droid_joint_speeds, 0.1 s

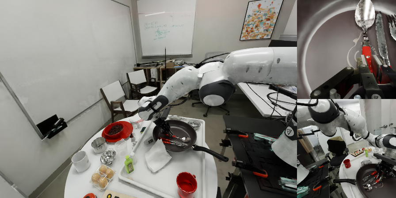R joints -5 87 -26 -51 19 95 -19, 513 -212 40, -64 6 -77, 9 100 0, 15. Camera 418 462 681, 30 -84 -45, -95 -30 -9

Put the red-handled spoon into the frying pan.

[-0.01, 0.00, 0.01, 0.02, -0.02, 0.00, 0.01, 1.00]
